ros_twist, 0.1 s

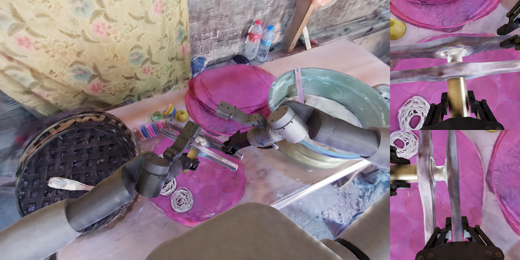R 373 -196 108, 40 33 -85, 62 -79 -1, 16. L 386 -71 91, 37 -51 -77, -81 -59 1, 34. Camera 105 32 711, 51 -22 -83, -39 -92 0

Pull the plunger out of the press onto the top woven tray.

right_twist: {linear: {x: 0.080, y: -0.108, z: -0.002}, angular: {x: 0.00, y: 0.00, z: 0.00}}
right_gripper: {position: 0.000}
left_twist: {linear: {x: 0.000, y: 0.000, z: 0.000}, angular: {x: 0.01, y: 0.02, z: -0.01}}
left_gripper: {position: 0.000}
